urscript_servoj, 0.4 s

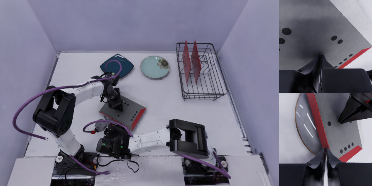R joints 86 119 73 -12 56 7, 161 111 55, 84 25 -48, 53 -57 63, 0. L joints -26 99 60 -37 12 -43, 267 119 42, 13 -28 -95, 26 -92 30, 0. Camera -129 14 855, 52 1 -85, 3 -100 1
servoj([1.5026, 2.0728, 1.2763, -0.2095, 0.9759, 0.1237]) # right
rq_move(255) # right
servoj([-0.4503, 1.7284, 1.0531, -0.6510, 0.2029, -0.7459]) # left
rq_move(255) # left

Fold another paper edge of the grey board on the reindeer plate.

servoj([1.4157, 2.0730, 1.2800, -0.3258, 0.8365, 0.1188]) # right
servoj([-0.4511, 1.7613, 1.0251, -0.6774, 0.1391, -0.7220]) # left
